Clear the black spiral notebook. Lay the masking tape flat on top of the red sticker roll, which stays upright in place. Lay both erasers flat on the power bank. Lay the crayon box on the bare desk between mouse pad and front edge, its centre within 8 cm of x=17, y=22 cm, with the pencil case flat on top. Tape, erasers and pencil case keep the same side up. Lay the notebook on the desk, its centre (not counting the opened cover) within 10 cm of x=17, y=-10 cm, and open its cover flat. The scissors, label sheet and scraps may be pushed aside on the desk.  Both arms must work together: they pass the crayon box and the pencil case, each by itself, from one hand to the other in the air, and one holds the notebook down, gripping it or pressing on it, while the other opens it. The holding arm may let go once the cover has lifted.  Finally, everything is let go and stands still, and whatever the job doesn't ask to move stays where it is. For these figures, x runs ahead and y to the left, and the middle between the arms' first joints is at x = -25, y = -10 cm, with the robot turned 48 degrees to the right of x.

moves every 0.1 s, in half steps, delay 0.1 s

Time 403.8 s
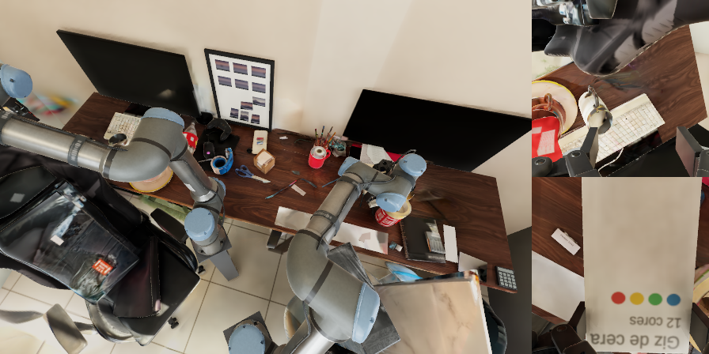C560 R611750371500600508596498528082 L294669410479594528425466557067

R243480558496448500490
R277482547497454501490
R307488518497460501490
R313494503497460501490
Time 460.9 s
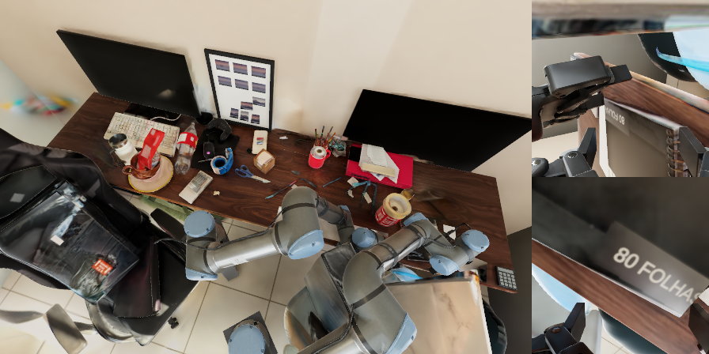C560 R692799308512599490589494545087 L664789316587546485454589507070

R495500502 L499506497
R495498502 L499504497
R492498502 L498504499
R492496502 L498506499
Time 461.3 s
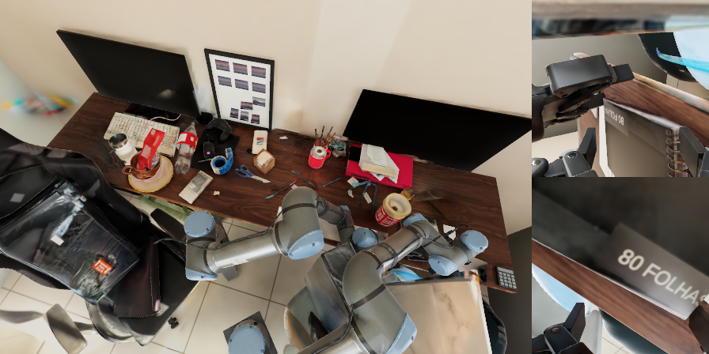C560 R691800308513599490589493544088 L664789316587546485454589507070

R491496504 L498506499
R491492504 L498506499
R491488504 L498506499
R490480506 L498506499
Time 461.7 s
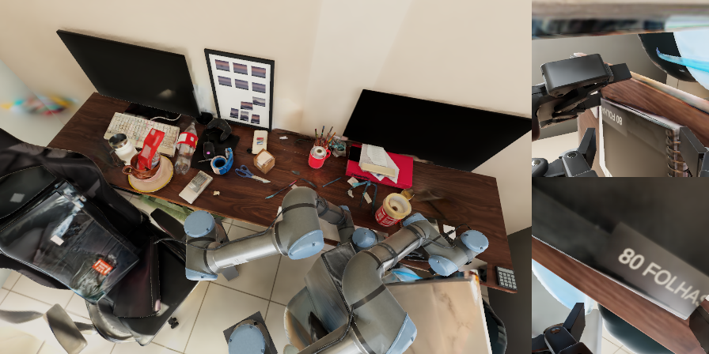C560 R691798307513599490589493544088 L664789316587546485454589507070

R490478506 L498506499
R490474506 L498506499
R488476505 L498506499
R487474507 L498506499
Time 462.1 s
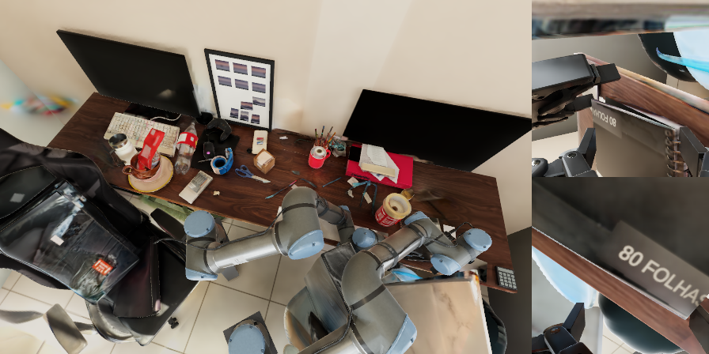C560 R691794307513599490589493544088 L664789316587546485454589507070

R487474507 L498506499
R484474507 L498506499
R484474507 L498506499
R483472506 L498506499
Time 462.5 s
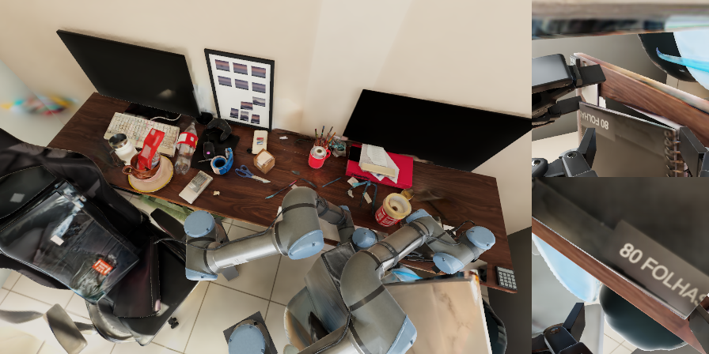C560 R690788308513599490589493544088 L664789316587546485454589507070

R483474506 L498506499
R481474505 L498506499
R481476505 L498506499
R478476506 L498506499
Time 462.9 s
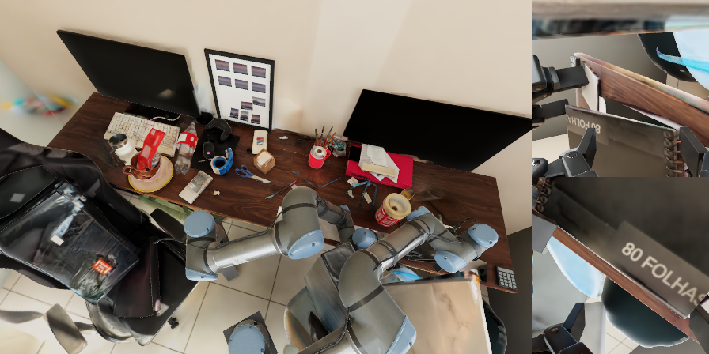C560 R688783308513599490589493544088 L664789316587546485454589507070

R478478506 L498506499
R478478506 L498506499
R478478506 L499506497
R476478505 L499506497
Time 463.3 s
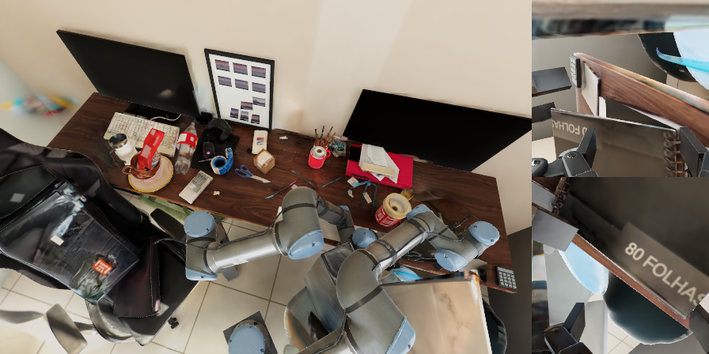C560 R685778308513599490589493544088 L664789316587546485454589507070

R476478507 L498508499
R474480506 L498508499
R474480506 L498508499
R474482506 L499508497
